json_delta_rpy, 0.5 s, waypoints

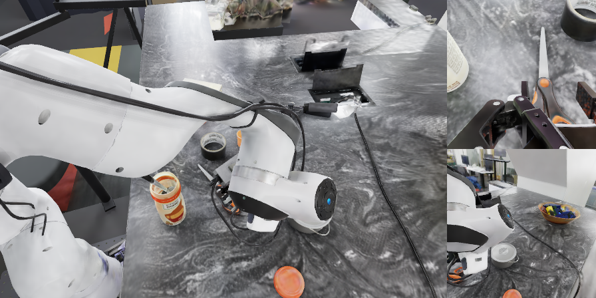R 418 70 72, -27 65 -71, 93 37 -1, 55. Camera 284 -285 697, 21 59 -78, 94 -33 0

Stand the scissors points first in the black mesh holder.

{"arm": {"position": {"x": -7.9, "y": 18.0, "z": -57.6}, "rotation": {"roll": 0.4, "pitch": 0.0, "yaw": -1.2}, "grip": 0.61}}
